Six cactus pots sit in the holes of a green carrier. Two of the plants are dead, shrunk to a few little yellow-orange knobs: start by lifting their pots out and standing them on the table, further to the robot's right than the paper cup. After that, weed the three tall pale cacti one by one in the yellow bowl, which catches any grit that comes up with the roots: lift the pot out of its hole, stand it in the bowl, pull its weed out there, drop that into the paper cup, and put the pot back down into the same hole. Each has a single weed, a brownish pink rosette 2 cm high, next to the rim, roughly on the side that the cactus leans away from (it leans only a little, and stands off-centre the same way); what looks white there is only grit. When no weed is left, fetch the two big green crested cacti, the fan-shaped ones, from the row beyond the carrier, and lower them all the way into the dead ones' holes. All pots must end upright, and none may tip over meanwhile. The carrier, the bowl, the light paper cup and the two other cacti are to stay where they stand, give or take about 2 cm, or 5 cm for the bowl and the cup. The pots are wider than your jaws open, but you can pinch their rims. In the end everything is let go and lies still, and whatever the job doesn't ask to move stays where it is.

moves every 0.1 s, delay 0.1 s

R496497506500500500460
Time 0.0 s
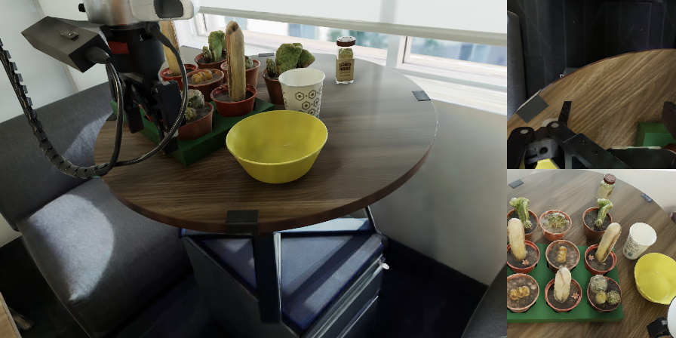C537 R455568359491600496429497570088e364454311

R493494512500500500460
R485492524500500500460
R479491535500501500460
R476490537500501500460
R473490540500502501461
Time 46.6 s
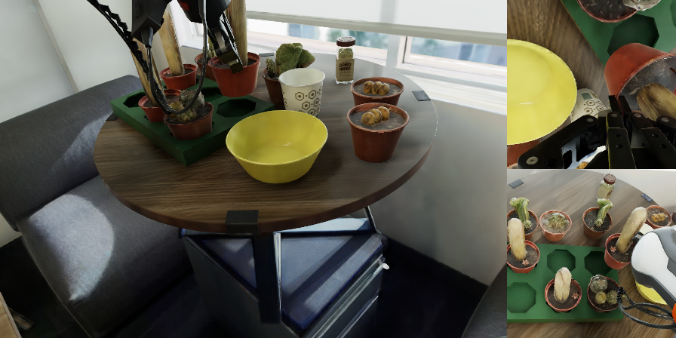C537 R486558404521592533484470594005e378457326

R524493470501481501495
R524497472501481501495
R527503472501481501495
R530508473501481501495
R531511474501481501495
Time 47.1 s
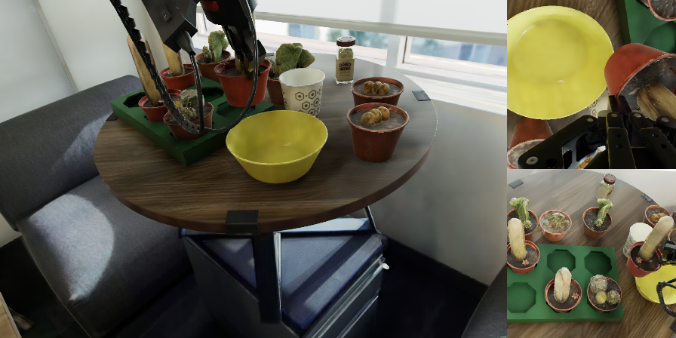C537 R494557387512592537461470587005e381458323

R532515475501482501495
R532517475501482501495
R531517478501483501495
R529519482501486502495
R526521486501490502495
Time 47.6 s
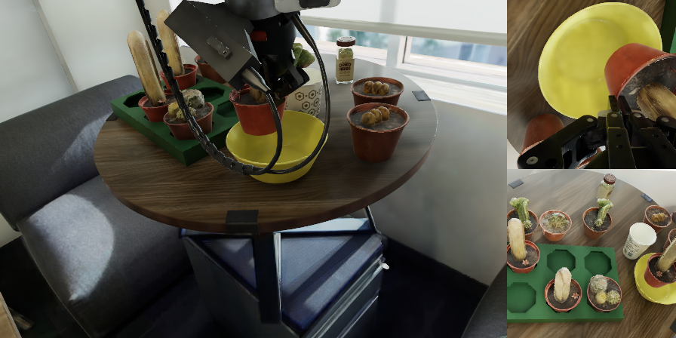C537 R502563375504592539444470577005e390461324

R520524495501494501495
R514524502501497501495
R509520506
R508516508
R509512508
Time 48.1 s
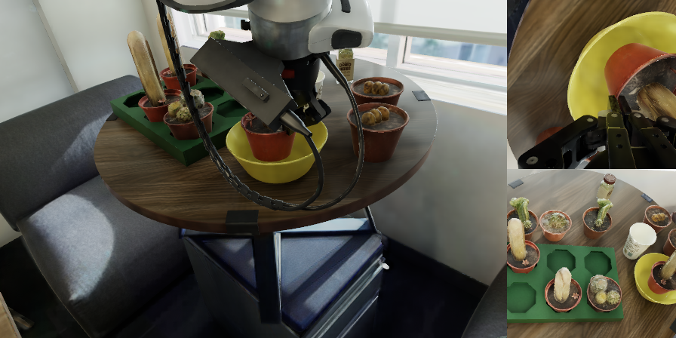C537 R507573370499592539438469572005e399466325

R508510508
R508507508
R507506508
R507506508
R507507507
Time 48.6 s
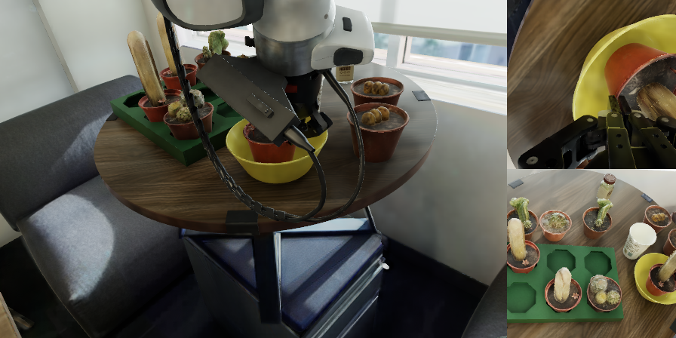C537 R507577370499592539438469572005e401467326

R506505507
R506505507
R506505507
R506503507
R505502507
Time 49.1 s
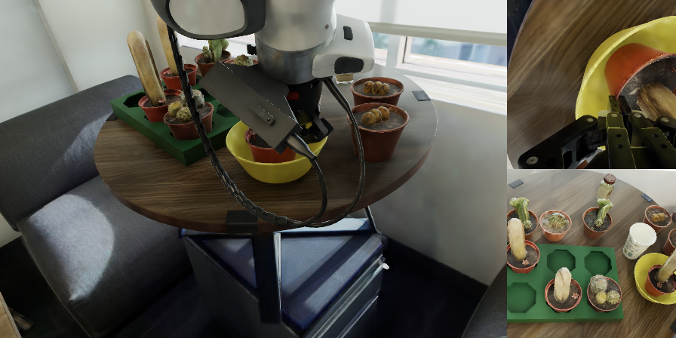C537 R507579370499592539438469572005e402468327

R505502507
R505502507
R505502507
R505502507
R505502506
R504502505
R503502503
R502502503
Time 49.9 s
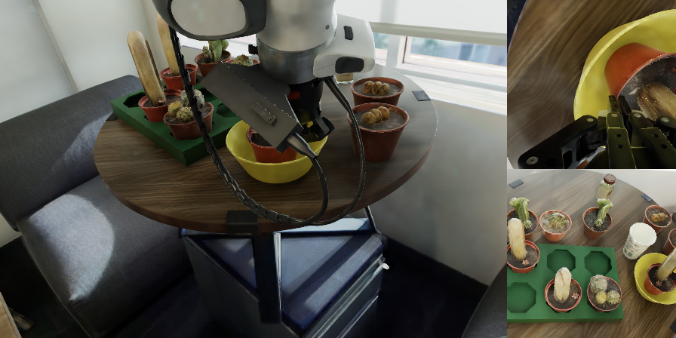C537 R508579371500592540438469572005e402468327

R502502502
R501502502
hold
hold
hold
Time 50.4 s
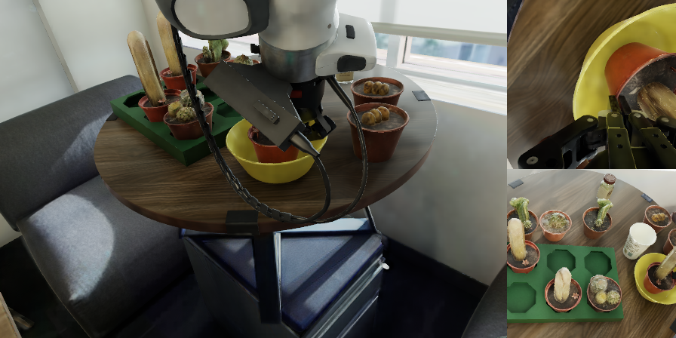C537 R509579372500592540438469572005e402468327

R499502499
R499502499
R500500500499500501514
R500499500499500501514
R500499500499500501514
R500497499500500501505
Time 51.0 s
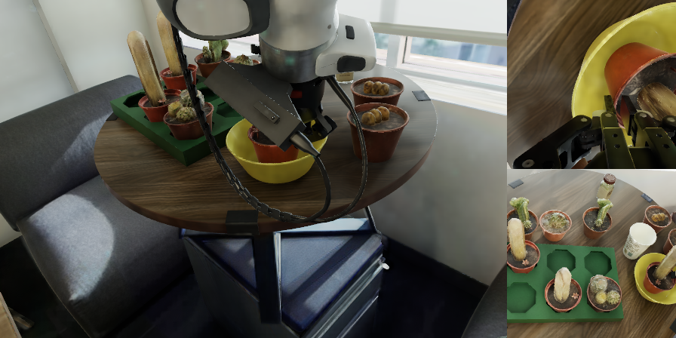C537 R509580373500592540437469571016e403469328

R501485493
R500474488
R498459482499504499500
R493448478498507498500
R483446479497513496500
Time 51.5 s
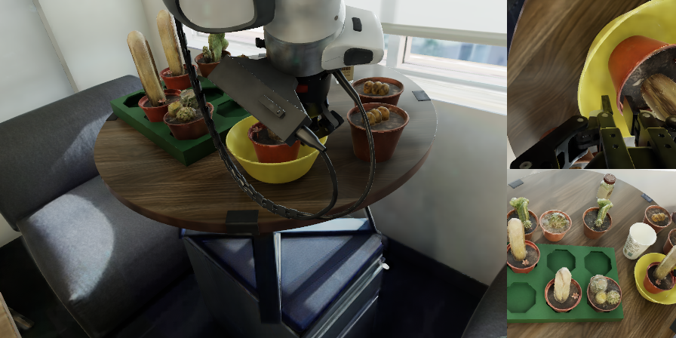C537 R512576371502592540438470573018e401468327

R472450483495517494500
R460463491494521493507
R452474499493522492507
R448484505493523492505
R448489509492523491500
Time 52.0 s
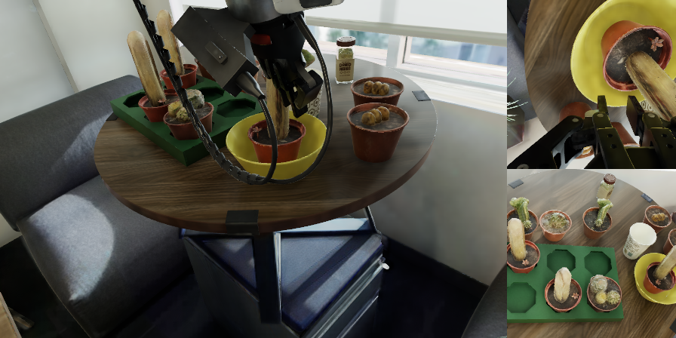C537 R507562369518593533455478587025e388460323

R451493512492523491500
R454495515492523491500
R462502515493522492500
R471506513493520493500
R480506507495516494500
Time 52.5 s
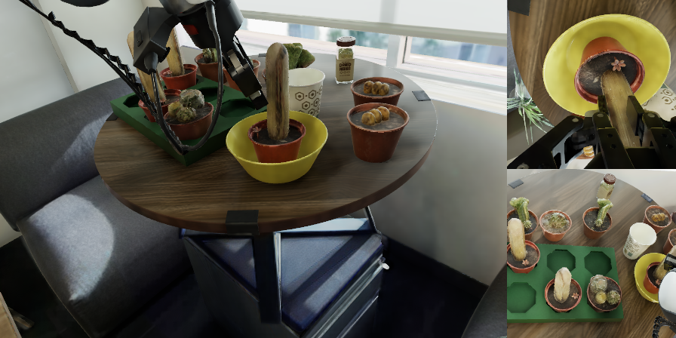C537 R494563378534593515480492598025e376456321

R489508501496512496500
R496508495497510496500
R500509493497508497500
R502509493497506497500
R502509494497505498500
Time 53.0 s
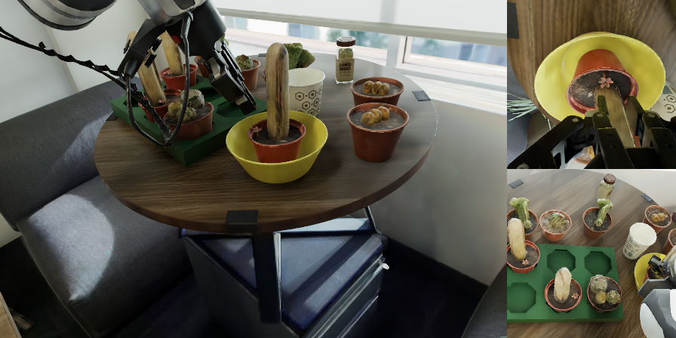C537 R491567381539592506494496600025e376456322

R503507495497504498500
R504506495497504498500
R505504496497504497500
R504502496498503497500
R504499495498501498500
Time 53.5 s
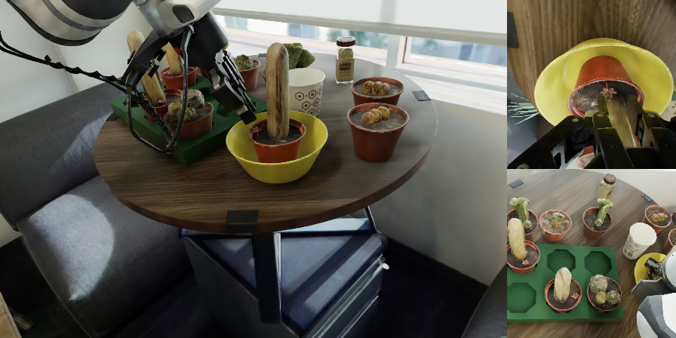C537 R491571381540592503498498600025e379457324

R503497495
R503495495
R503495494
R502495494
R502496494
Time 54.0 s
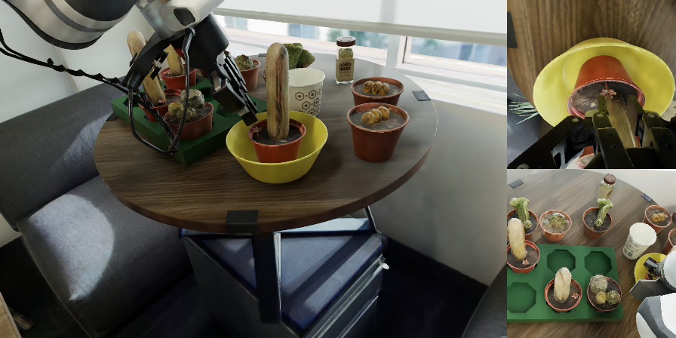C537 R491572381541591502499498600025e380457324

R500496496
R499497497
R498497498
R497498498
R497498498
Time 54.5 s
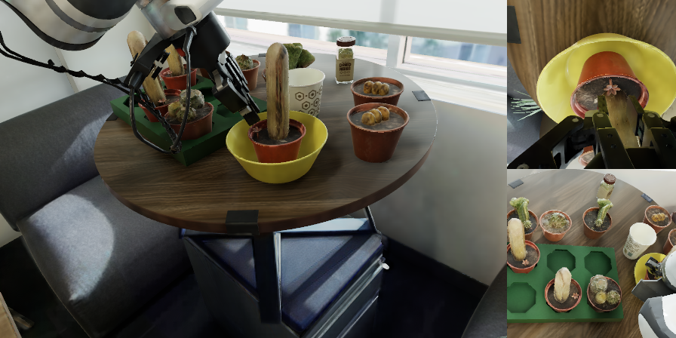C537 R492571380542591501499499600025e380457324

R497499498
R497500498
R497500498
R498501499
R498501499
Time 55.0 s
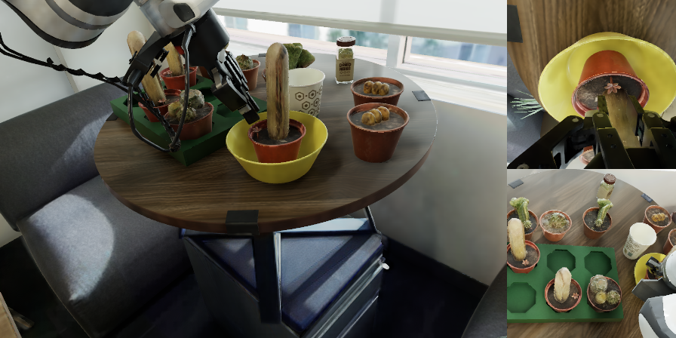C537 R492570380542591501499500600025e379457324

R498501500
hold
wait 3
R503506501
R506511502
R508515502
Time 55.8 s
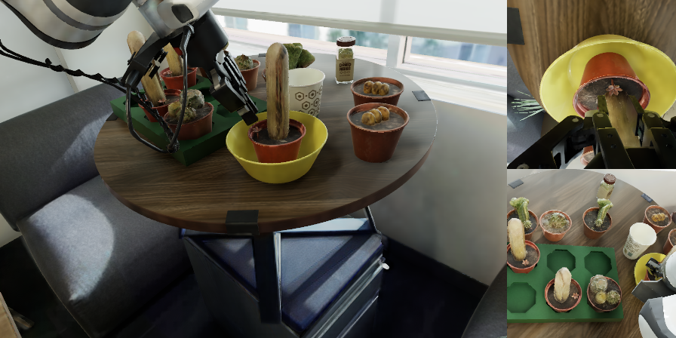C537 R492571380542591500499500600025e379457324

R510515503
R511516503
R512515504
R512514503
R513514503
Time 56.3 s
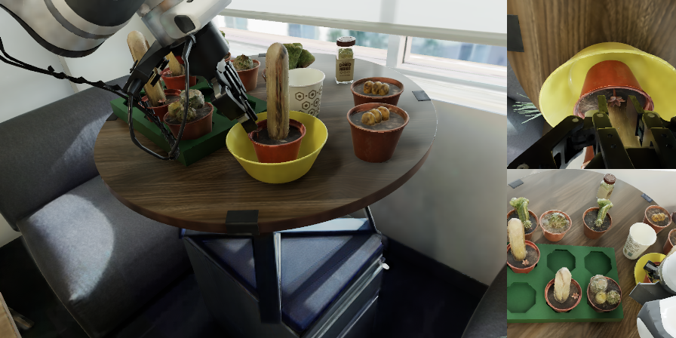C537 R491575379541591499499501600025e381458325

R512513503
R512513503
R512510504
R511508504
R511505504
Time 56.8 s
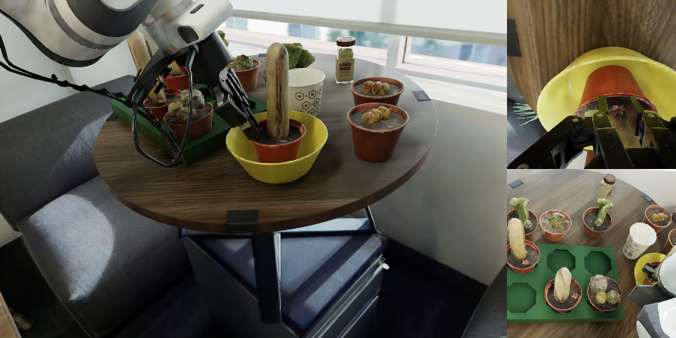C537 R492578379541591499499501600025e383458325

R511505504
R511505504
R511505504
R510505503
R507504502
R504504501
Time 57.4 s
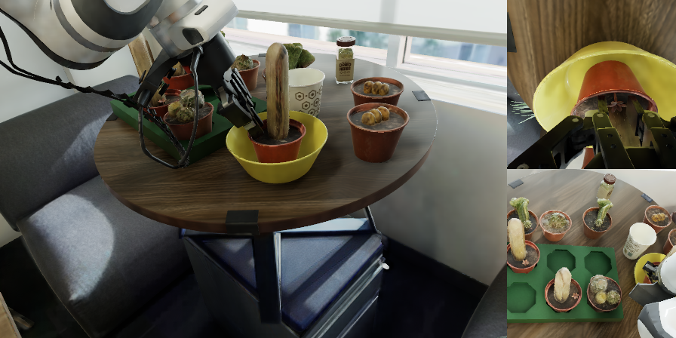C537 R494578380542591501499500600025e384459326

R501502501
hold
R499497501
R499496500
R498497500
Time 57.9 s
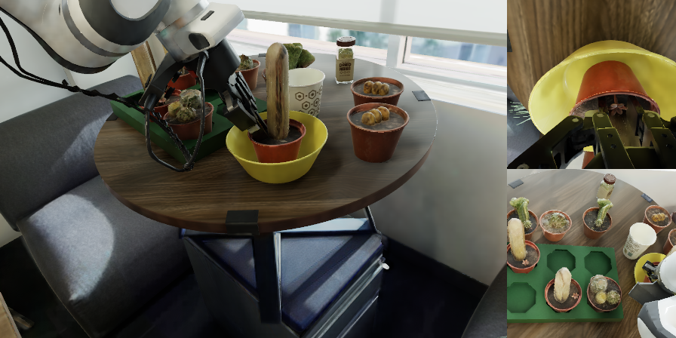C537 R495580380541591501499500600025e386460327

R498497500
R497498500
R497498499
R497498499
R498498498
R498499498
R497500498
R497501498
R497501498
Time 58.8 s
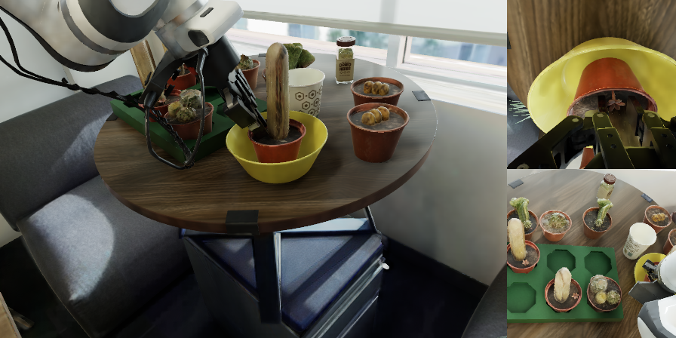C537 R495579381542591501499499600025e385460327

R498501498
hold
hold
hold
hold
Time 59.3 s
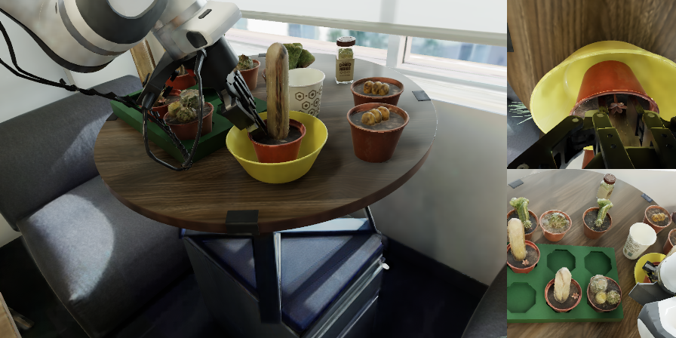C537 R494579380542591501499500600025e385460327

hold
R500500500500501500474
R500500500500501500474
R500500500500500500477
R500500500500500500486
R500500500500500500494
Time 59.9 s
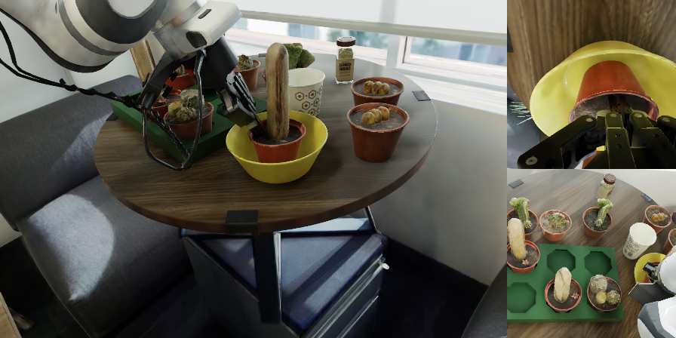C537 R494579380542591501499499600006e385459327

R500500500500500500494
R500500500500500500494
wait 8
R500495500
R499491500
R498484500
R497478500
R495473505
R492471510
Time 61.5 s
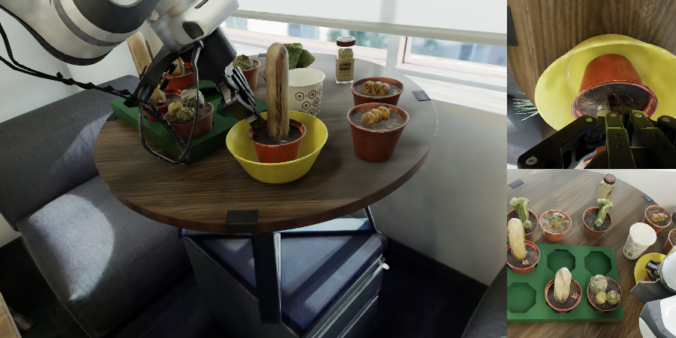C537 R494575380543590500500500600006e383458325

R489469520
R488469528
R492468538500496502494
R497468545500494503494
R509473548500492504494
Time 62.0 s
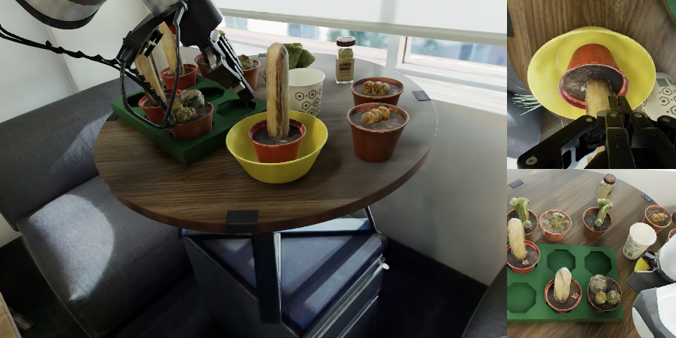C537 R490563387543590500500500600006e377457324

R519480547500490505494
R524488541501490505494
R535500539500490505494
R542508537500490505494
R546512538500490505494
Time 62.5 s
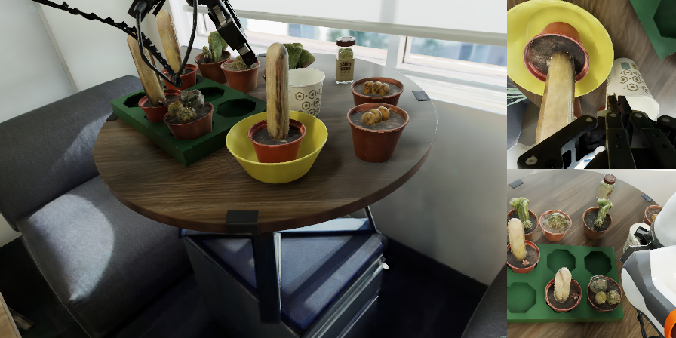C537 R495554399540591503491501600006e380458327

R548518535500490506494
R546521530500490505494
R542522524501491505494
R537520520501492504494
R531517517502494504494
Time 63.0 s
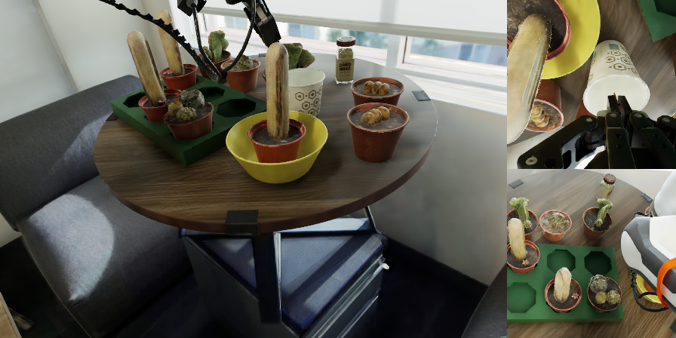C537 R507557407536593505481502598006e391464335

R525516515502495503494
R520515513502496503494
R516515511502496503494
R514515510502496503494
R513515510502497503494
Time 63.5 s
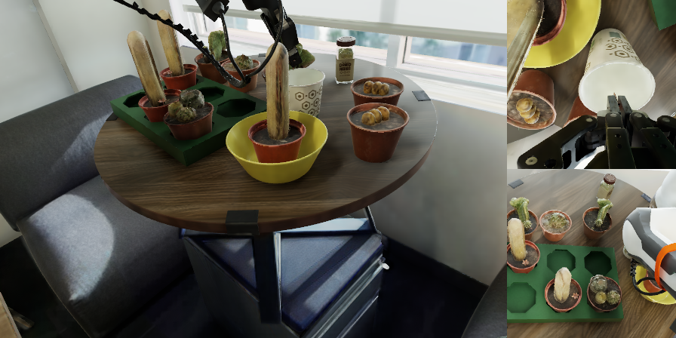C537 R513561409535593506478502598006e397468338

R513516509502497503494
R512515509502497503494
R511513508502497503494
R509510508502498503494
R507509507503498502494
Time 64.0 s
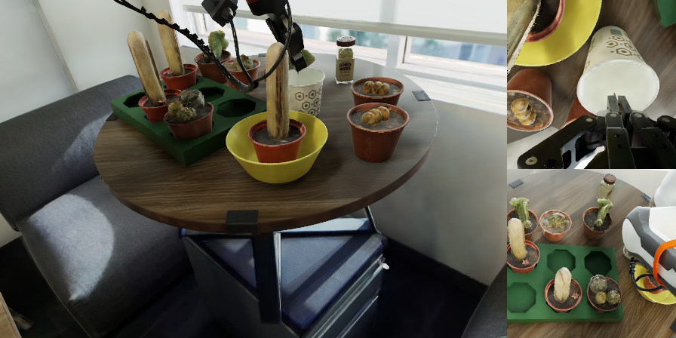C537 R515563410535594506477502597006e400470339

R506508507503498502494
R506508507503498502494
R506507506502498502494
R506505504
R504503503
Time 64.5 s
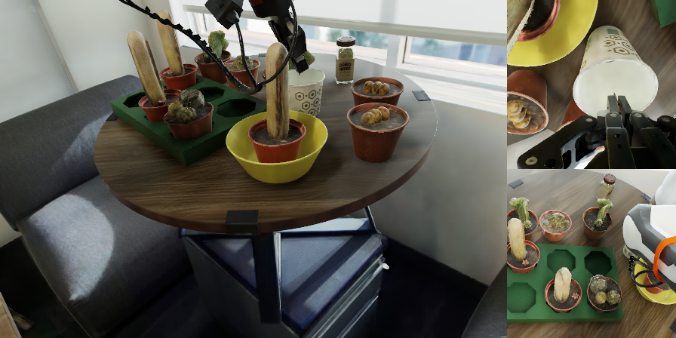C537 R516565411533594508476500597006e401471339

R502501502
hold
R498498500
R498498499
R498499498
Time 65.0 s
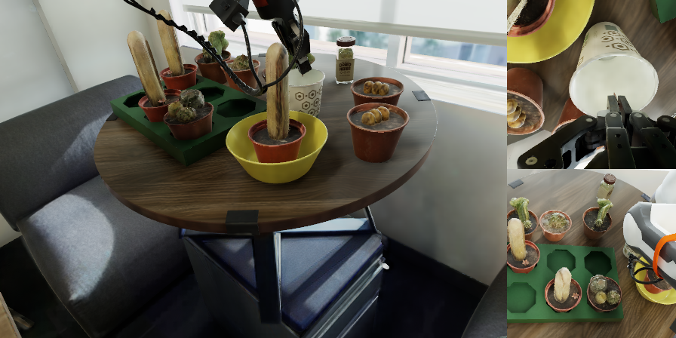C537 R518566412532594509475500597006e403473340

R498499498
R498499498
R498499498
R498499498
R498499498
R498499498
R498499498
R498499498
R498500498
R498500498
R498501499
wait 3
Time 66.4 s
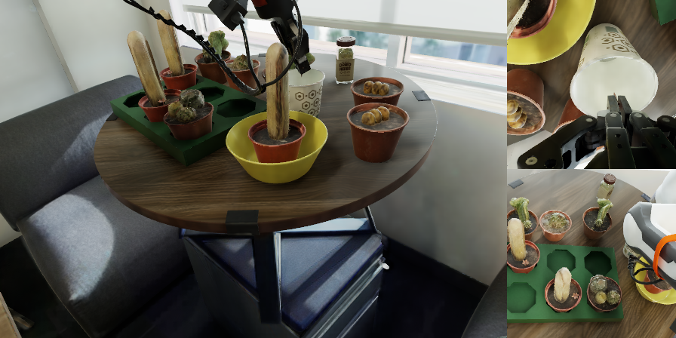C537 R517565412532594509475500597006e402472340

hold
hold
hold
R501499500500500499520
R501499500500500499520
R501498501500500499519
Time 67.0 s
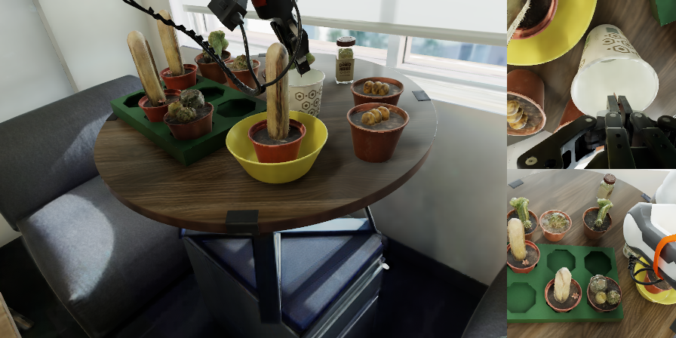C537 R517565412532594508475500597011e402472339

R500498501500500499511
hold
R501499501
R503490494501500499494
R504481488501499499494
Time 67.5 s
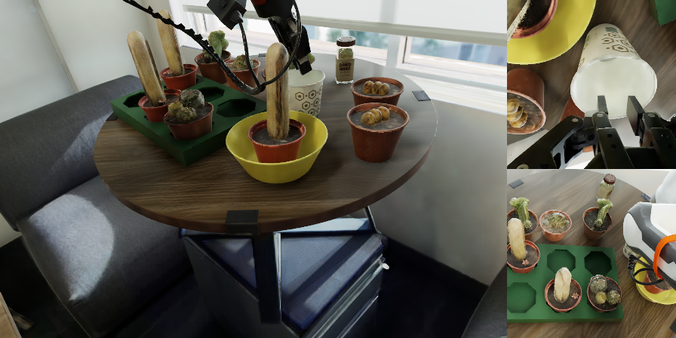C537 R517565412532594509475500597025e402472339

R507468473503496498494
R509459460506492497500
R508460452507490497500
R506465450507489496500
R502471455507489496500
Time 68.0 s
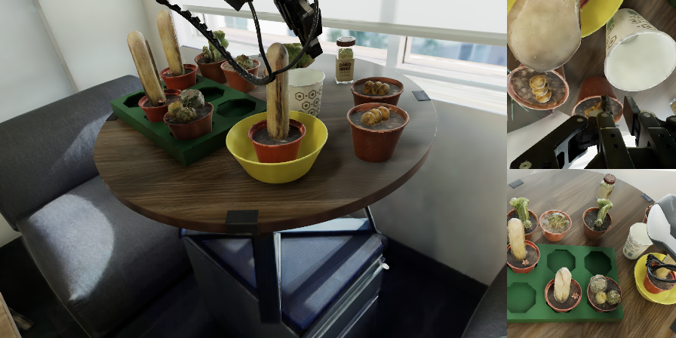C537 R521554403534593514471497596019e398468334

R498483472506491497500
R496489473506491497500
R496493470506490497500
R497494464507490496500
R495500457507490496500
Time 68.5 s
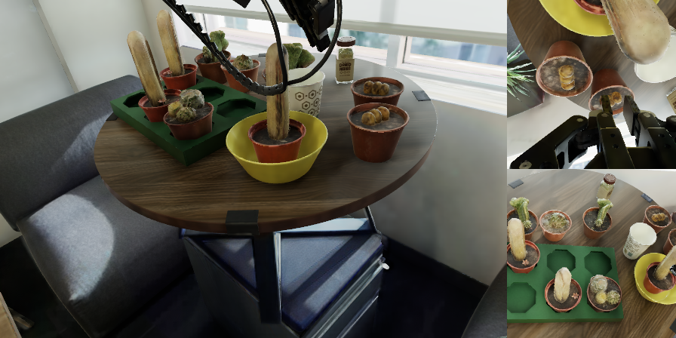C537 R521547387535590525460490591019e392462326

R492506456507490496500
R489510460506490496500
R485519467507490496500
R482525473507489495500
R481529478507490495500
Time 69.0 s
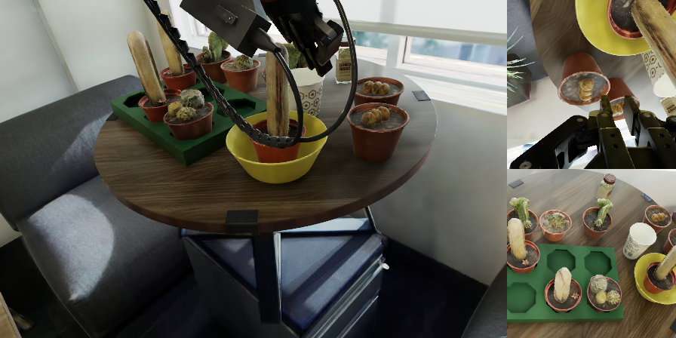C537 R519549372534587536450484585019e387459321

R481532485506491496500
R482531492505492496500
R485527498504493496500
R489522500503494496500
R494515501502495496500
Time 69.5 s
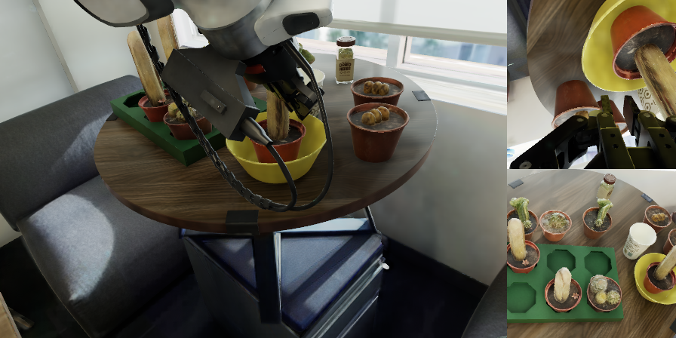C537 R509563366531582548440477577019e386459319

R498512502502497497500
R502510503501498497500
R504509504
R506509505
R507510505
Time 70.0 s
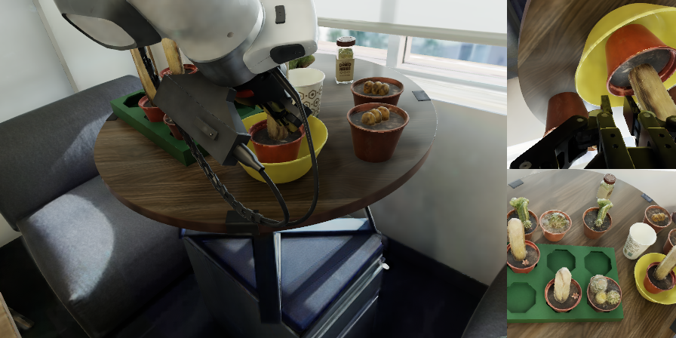C537 R506568366530581551437477574019e386459319

R507510505
R507511505501499498500
R508508504
R509505503
R510503502
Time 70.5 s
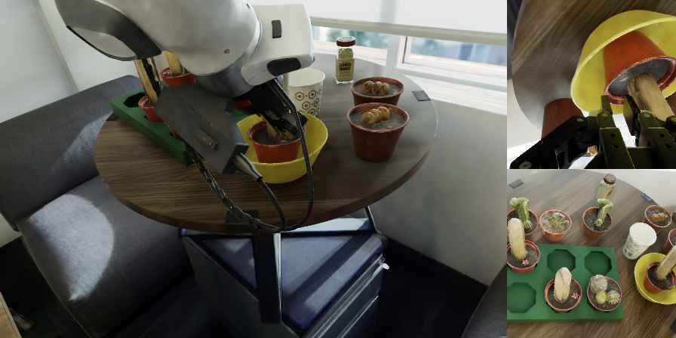C537 R505571367529581551437476574019e388459319

R510501502
R510500502
R509500501
R507500501
R505500501
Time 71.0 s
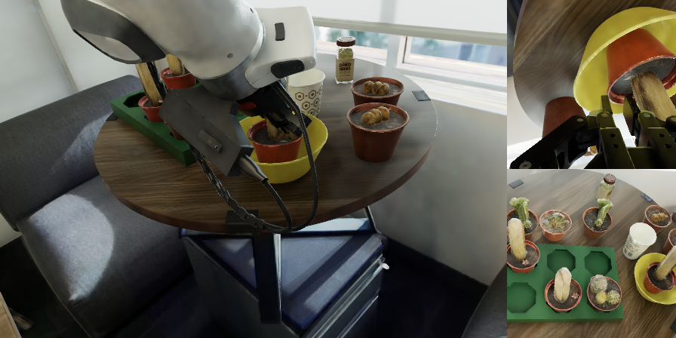C537 R506572368531580551436477574019e389460319

R502500501
hold
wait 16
R500505503
R502509506
R503513508
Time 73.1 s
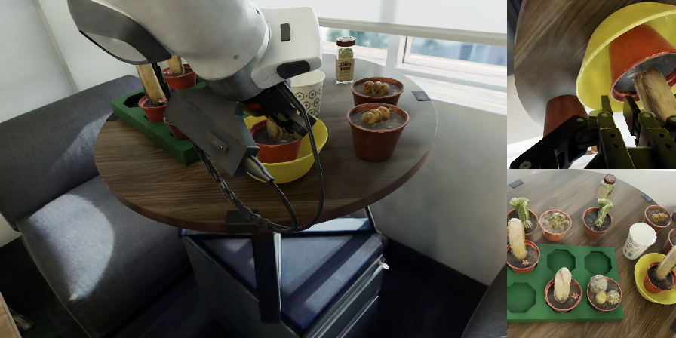C537 R507572368531580552436477574019e390461319

R504513508
R505515508
R507514508
R508514508
R510513509
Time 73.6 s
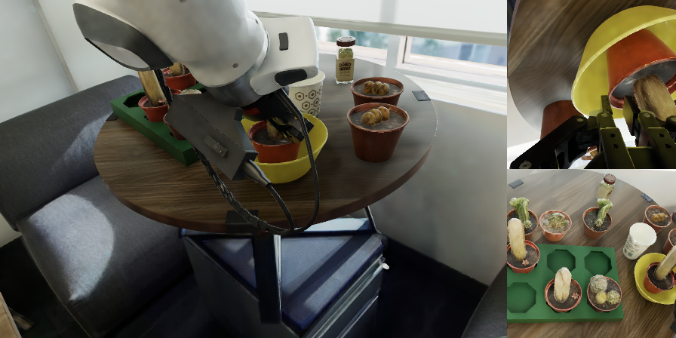C537 R507575370531580551437477574019e391461320

R511512509
R511511508
R511509507
R510507506
R509505505
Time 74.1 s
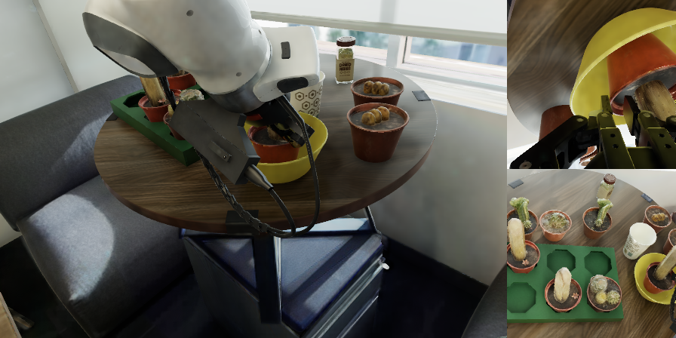C537 R507577371530580551437477574019e394462321

R509504505
R508504505
R507504504
R505504503500500500481
R503502501500500500481
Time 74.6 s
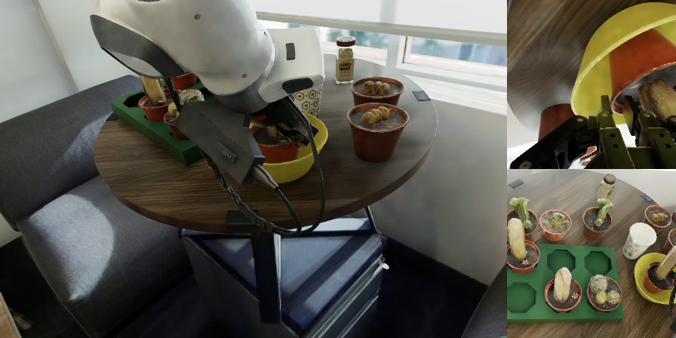C537 R509578372531580551436477574019e395463321

R502500500500500500483
R500499499500500500493
hold
hold
hold
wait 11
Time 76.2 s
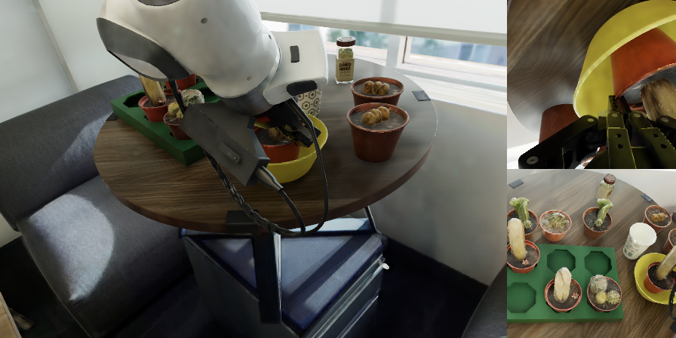C537 R510579372531580551436477574004e396464321

R499499501
R498499501
R498499501
R498499501
R498499501
R498499501
R498499501
R498499501
R499499501
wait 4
R500493500
R500488500
R500479501
R500472500
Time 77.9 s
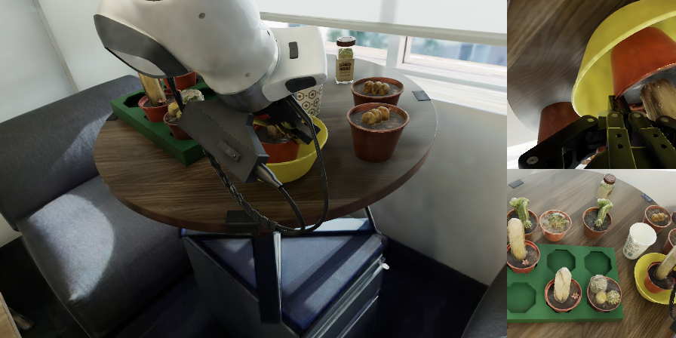C537 R510577373531580552436477573004e395463321

R498465504500496501496
R496460509500492501496
R494457520500487501496
R494456529500484501496
R493464537500483501496
